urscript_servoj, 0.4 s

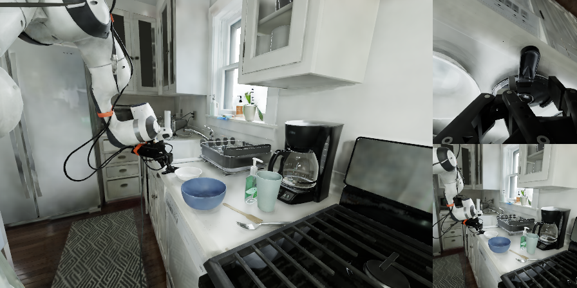R joints 36 41 -15 -112 -11 175 37, 662 250 43, 42 0 -91, -2 100 -1, 41. Camera 16 -403 365, 85 47 -21, 49 -87 4
servoj([0.6219, 0.7090, -0.2704, -1.9466, -0.2001, 3.0466, 0.6373])
rq_move(134)

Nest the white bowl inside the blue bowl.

servoj([0.6738, 0.6349, -0.3284, -1.9674, -0.3530, 2.8633, 0.4864])
